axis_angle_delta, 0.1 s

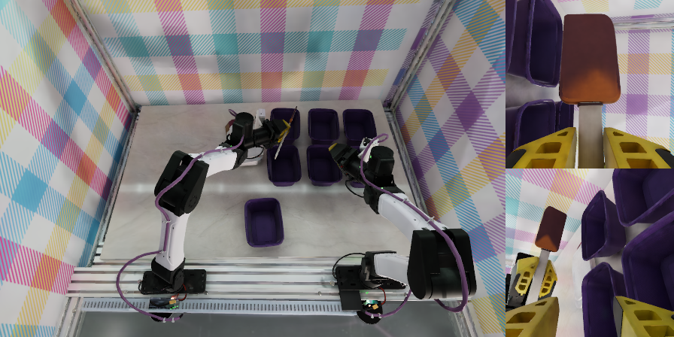R 363 -221 178, 82 47 -33, -6 -49 -87, 37. L 465 -73 180, 42 -89 -18, 3 -18 98, 16. Camera -159 26 947, 52 2 -85, -1 -100 -4

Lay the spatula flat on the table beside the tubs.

right position: 0.3 4.8 4.2; rotation: 0.95 -0.29 -0.15 22.7; gripper: 3.8
left position: 0.5 -2.6 3.5; rotation: -0.97 -0.15 -0.21 10.5; gripper: 0.0
